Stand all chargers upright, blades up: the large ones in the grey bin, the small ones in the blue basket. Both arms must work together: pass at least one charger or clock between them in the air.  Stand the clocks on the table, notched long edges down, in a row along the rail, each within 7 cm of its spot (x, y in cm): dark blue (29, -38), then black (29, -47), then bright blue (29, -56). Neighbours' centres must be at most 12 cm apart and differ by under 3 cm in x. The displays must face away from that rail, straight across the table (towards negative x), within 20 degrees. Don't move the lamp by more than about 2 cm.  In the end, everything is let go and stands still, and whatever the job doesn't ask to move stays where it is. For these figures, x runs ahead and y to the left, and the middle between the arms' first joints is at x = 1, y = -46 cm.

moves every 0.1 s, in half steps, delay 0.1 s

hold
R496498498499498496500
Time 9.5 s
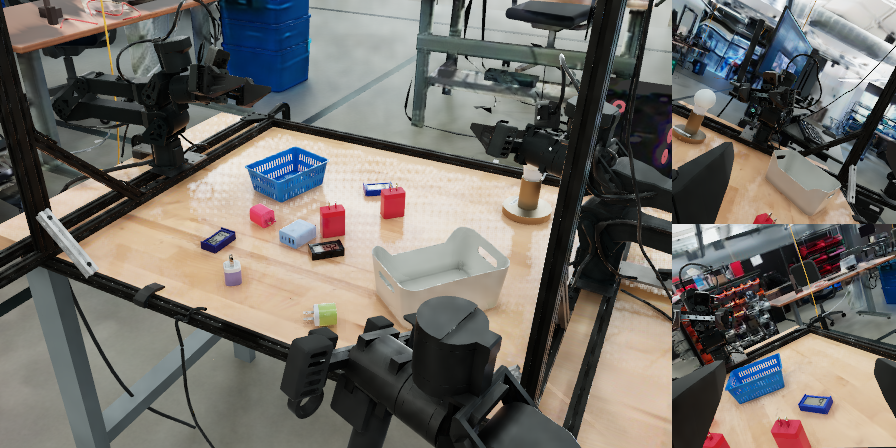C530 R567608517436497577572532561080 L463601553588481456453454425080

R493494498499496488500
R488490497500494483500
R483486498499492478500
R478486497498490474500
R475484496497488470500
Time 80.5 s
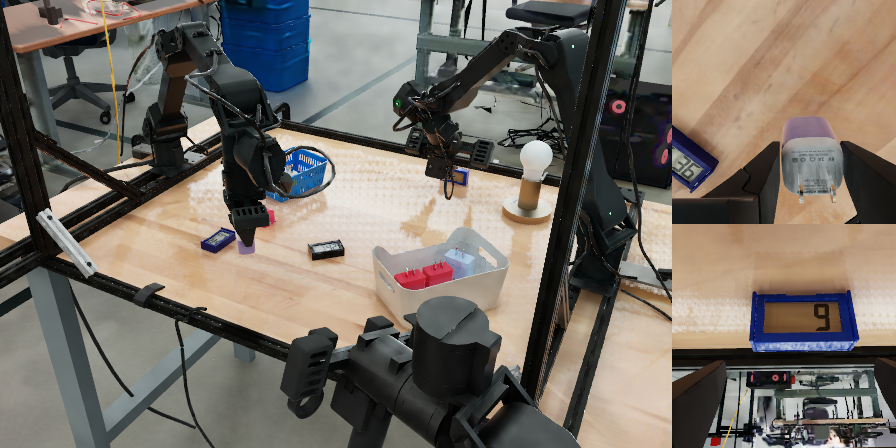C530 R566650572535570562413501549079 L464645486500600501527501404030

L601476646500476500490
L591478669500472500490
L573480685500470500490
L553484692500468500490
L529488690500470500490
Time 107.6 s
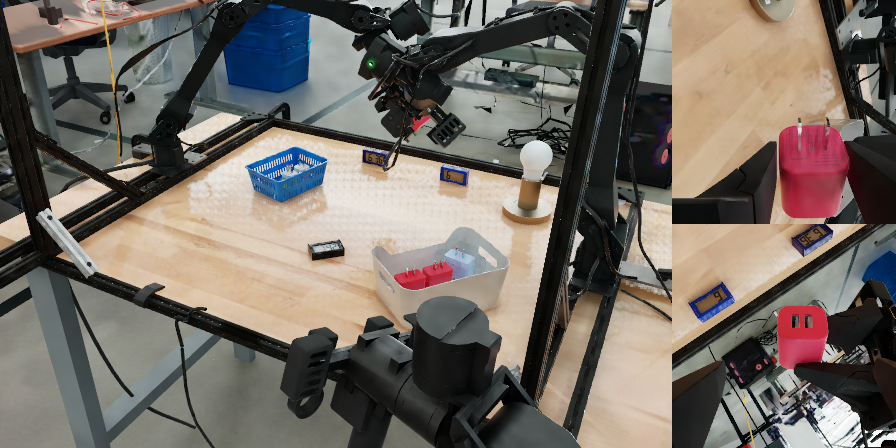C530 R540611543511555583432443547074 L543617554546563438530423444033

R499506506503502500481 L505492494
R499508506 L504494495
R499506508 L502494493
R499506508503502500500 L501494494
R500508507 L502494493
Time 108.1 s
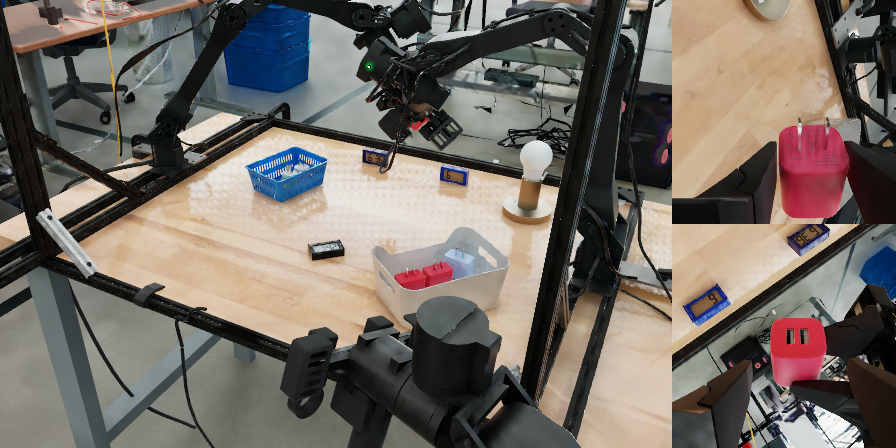C530 R540612544511554584433442546050 L544615552546563438529423444033

R502508509 L500494493
R500506507 L500494493
R500504507 L498496491
R503506508 L501494492
R503506508 L500494493
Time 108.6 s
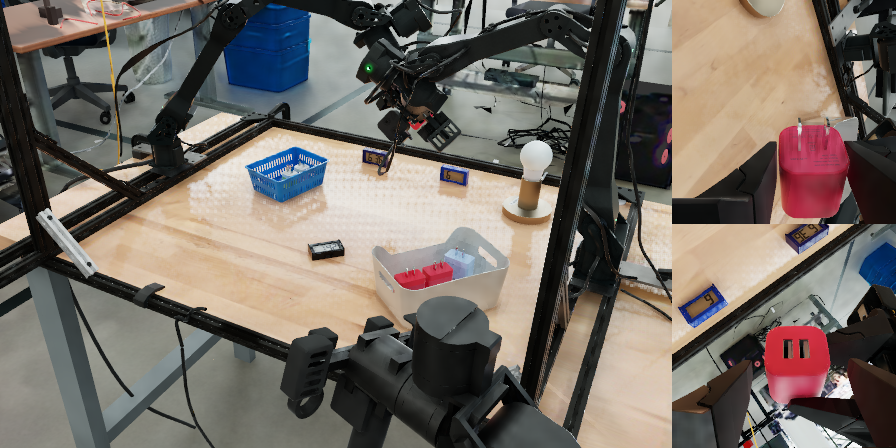C530 R540613546512553584434441546050 L544614550546563438529423444033

R502506503499500498469 L500496497
R501502502499500498469
R501502502500500500481
R500502500500500500486
R499500498500500500486
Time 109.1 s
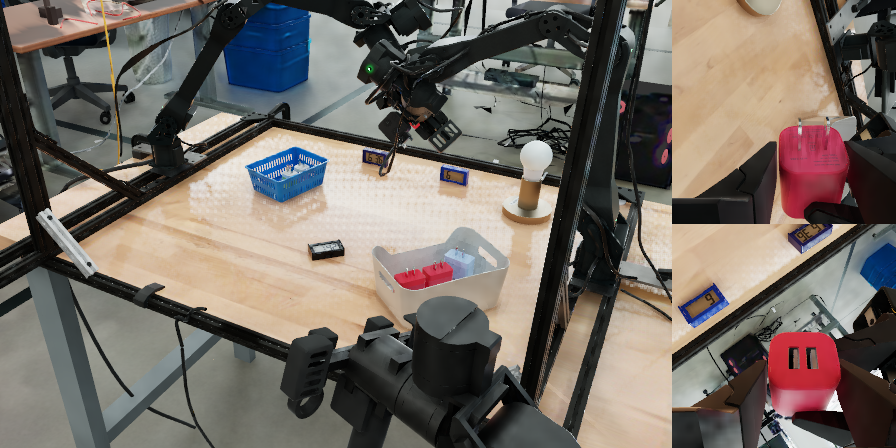C530 R540614547512553584433442546034 L543614549546563438530423444033

R500500500500500500486
hold
hold
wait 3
L500500500500500500516
L500500500500500500517
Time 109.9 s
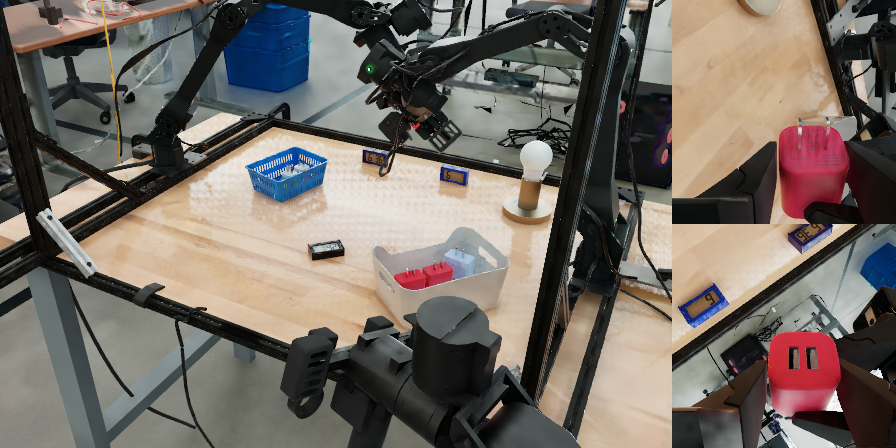C530 R540614547512553584433442546034 L543614549546563438530423444034

L500500500500500500513
hold
hold
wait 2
L490480513
L479456526
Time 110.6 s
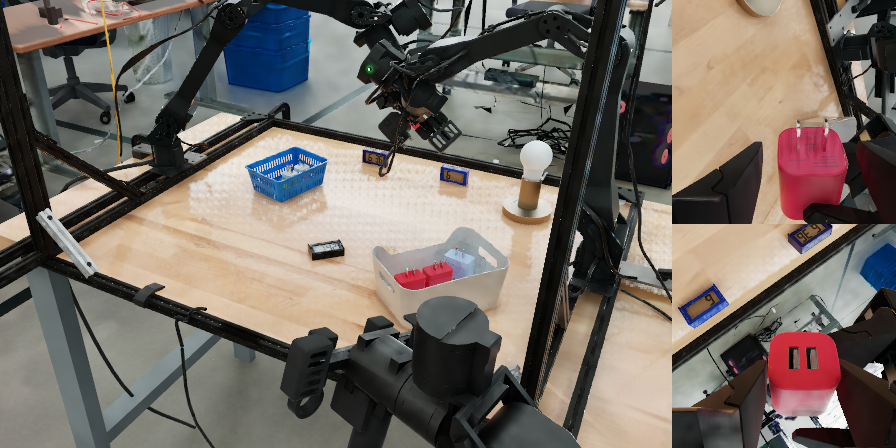C530 R540614547512553584433442546034 L543613550546563438530423444048

L472444533500500500532
L474444532502500499532
L484468519500500500520
L494490505
hold
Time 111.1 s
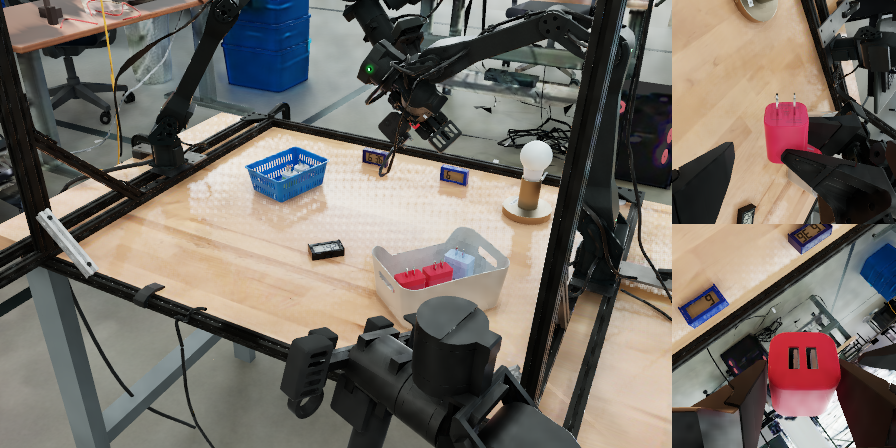C530 R540614547512553584433442546034 L538602556547563438530423444079

hold
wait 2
R489500496501496494490
R464500485505484476490
R432498466510470453490
R405498443515460434490
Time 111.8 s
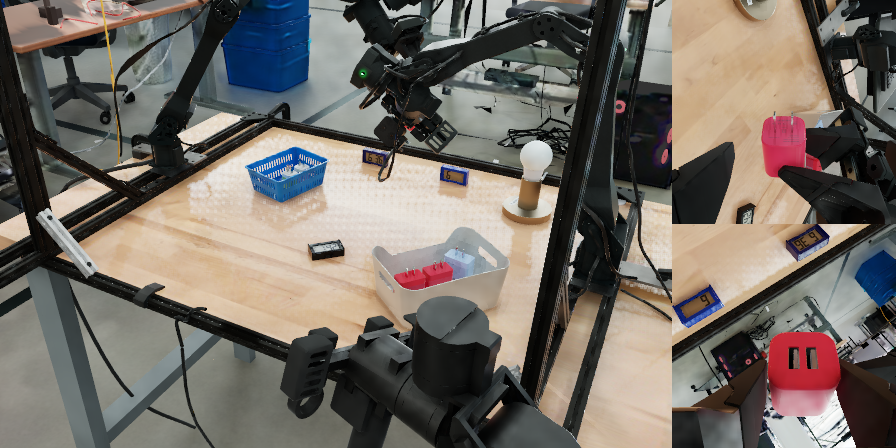C530 R535614545511550586424448540034 L538603556546563438530423444079

R391498427521456424490
R388500414524454425490
R400502410525460429490
R422502419523468443490
R452500449517480465490
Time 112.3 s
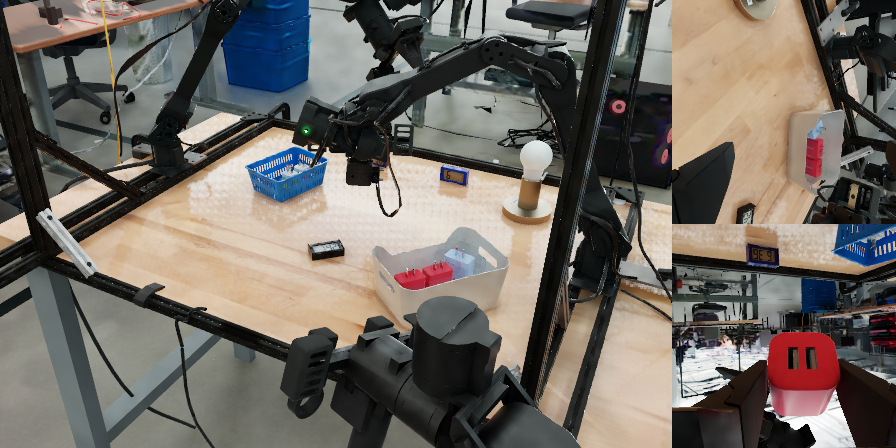C530 R510615526501530595400502500034 L538603556546563438530423444079

R481500482506492485490
R496498498
R500498500
hold
hold
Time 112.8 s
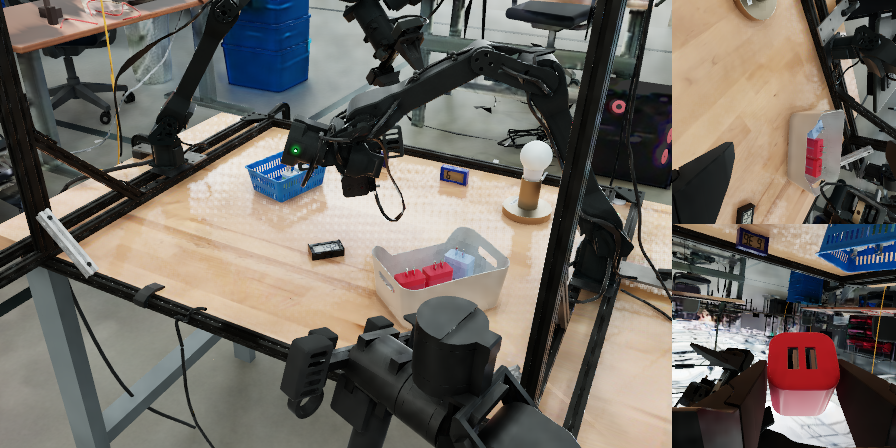C530 R506616521498525597401513494034 L538603556546563438530423444079

hold
L483504478503508500500
L435512423508530501500
L376524370516554501500
L336530353518568501500
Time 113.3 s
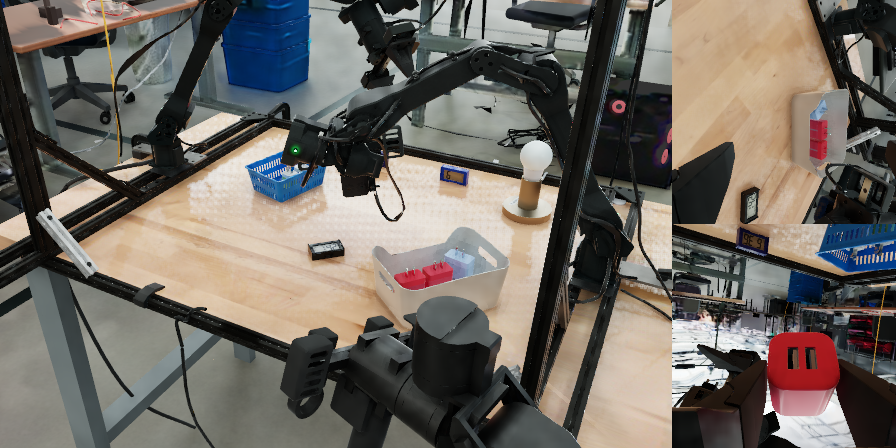C530 R506615521498525597401513494034 L530604546538566435523425438079

L335530379516564501500
L382522426508544501500
L449510471503520500500
L490502497
hold
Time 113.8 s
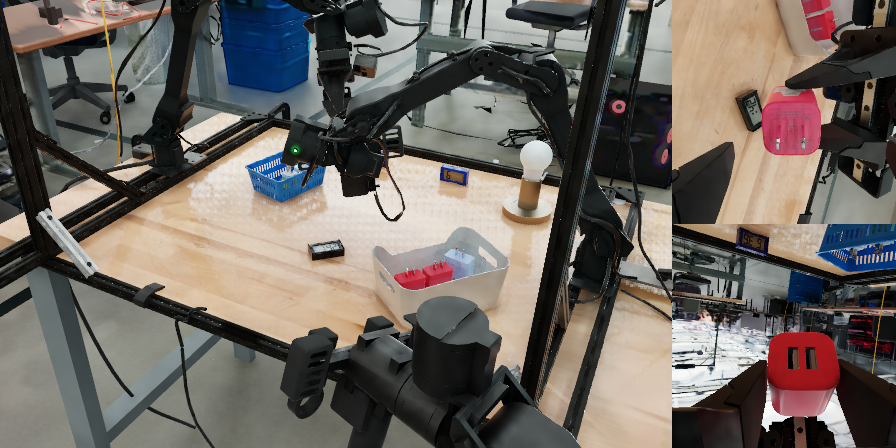C530 R506615521498525597401513494034 L502608525511571431496430428079

hold
hold
hold
R499498498 L503504500500498500470
R497494500 L506506501497498500470
R496494501 L506506501497498500481
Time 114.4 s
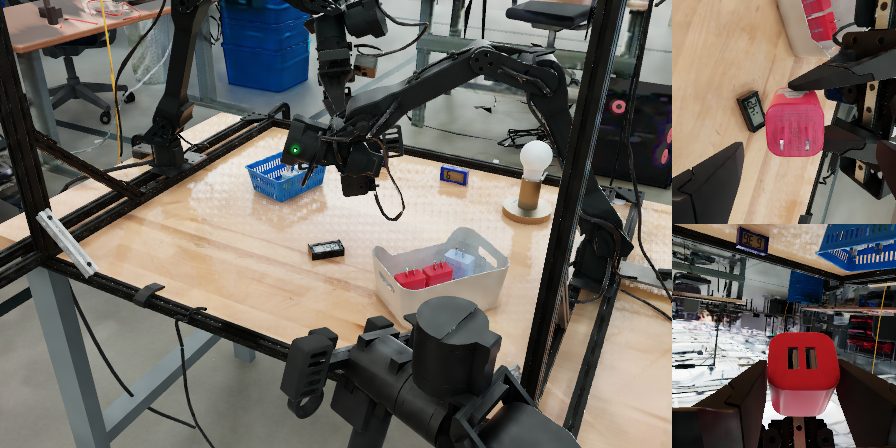C530 R505615521498525597401513494034 L503609526511571430496430428061

R494494502 L504506499497498500500
R494494502 L503508498
R497496502 L503506498497498500500
R498494504 L502504496
R499494506 L502506493
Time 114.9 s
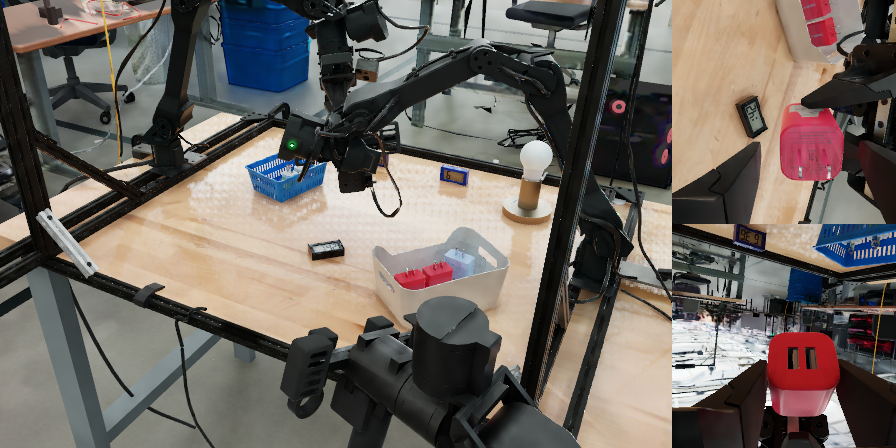C530 R504614522498525597401513494034 L504610525513569429497429430050

R499494506 L501506494
R500496503 L502504499500500500470
L500502500500500500470
L501500502500500500481
L500500500500500500488
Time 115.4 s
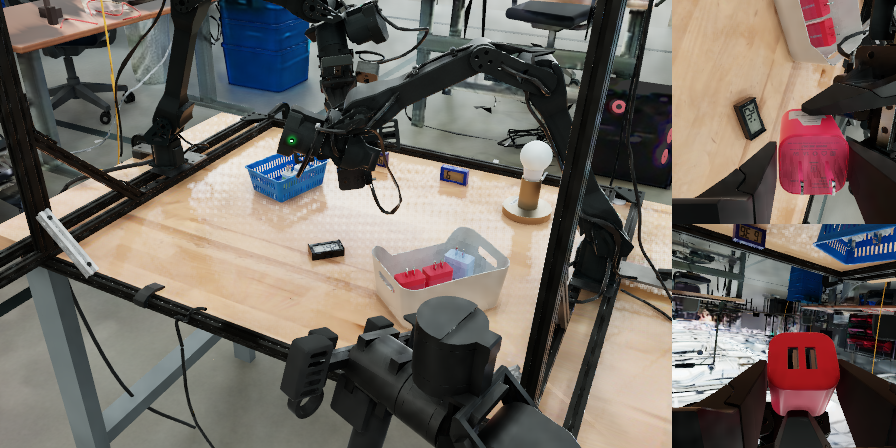C530 R504613522498525597401513494034 L504611524513569429497428430033

L500500500500500500488
L500502500500500500488
hold
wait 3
R501500502500500500515
R500500500500500500515
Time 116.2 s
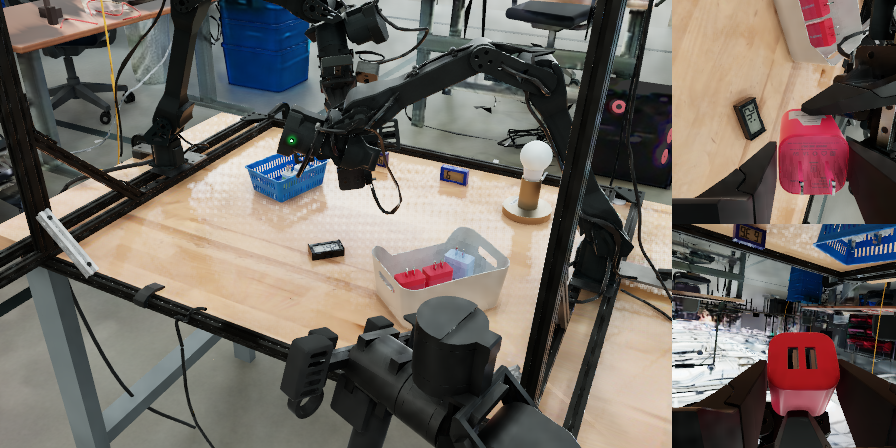C530 R504613522498525597401513494036 L504611524513569429497428430033

R500500500500500500512
hold
hold
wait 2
R502480479
R502460459
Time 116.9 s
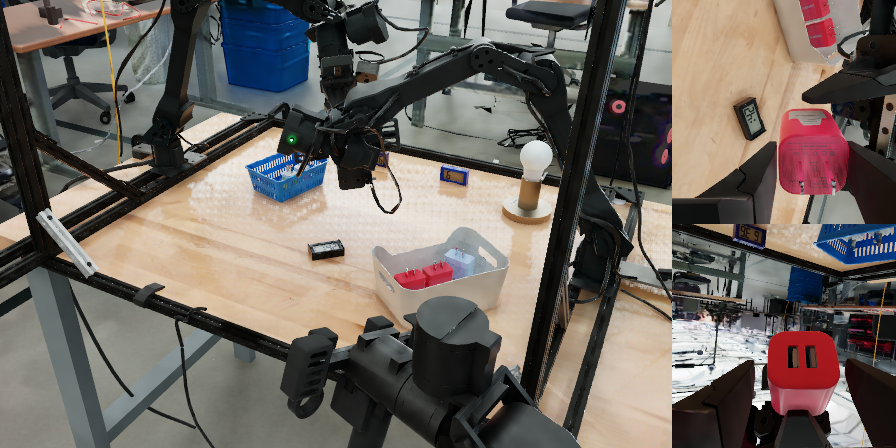C530 R504612522498525597401513494048 L504611524513569429497428430033

R503450448500500500532
R503450448500500500532
R503470470500500500521
R501490492
hold
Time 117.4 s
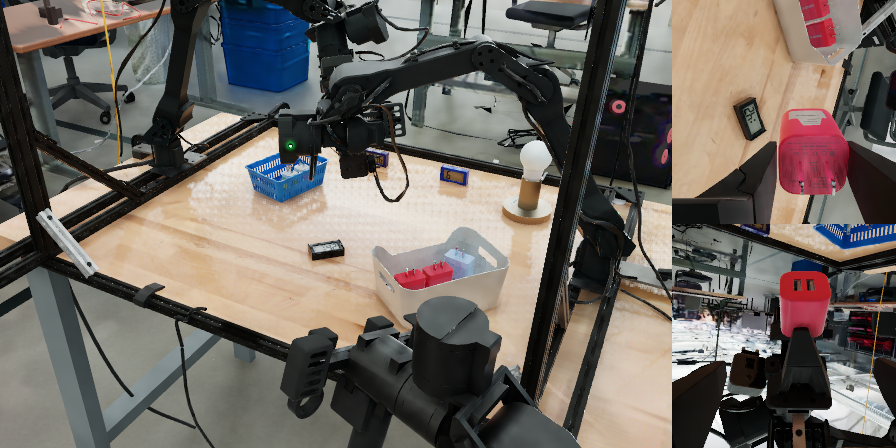C530 R505602512498525597401513495079 L504611524513569429497428430033

hold
hold
hold
hold
L495506504502496503490
L484524515512488513490
